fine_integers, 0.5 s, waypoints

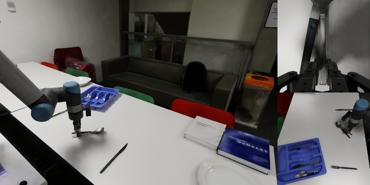R 416 -157 25, 0 1 -100, -61 -79 0, 11. Camera 10 -835 616, 75 51 -41, 57 -82 3
41606,-15722,2457,-29650,10175,93,1110

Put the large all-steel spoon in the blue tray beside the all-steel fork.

42775,-15054,7130,-29670,10167,21,0
